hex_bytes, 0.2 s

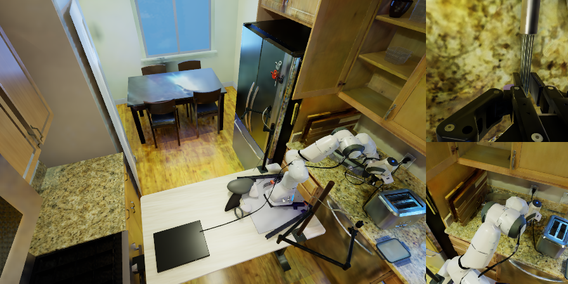R 1245 1389 1043, 15 96 22, 55 -27 79, 12. Camera 1411, 0 67 74, 100 0 0

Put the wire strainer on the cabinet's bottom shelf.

8DF81E7667F997685FFF5
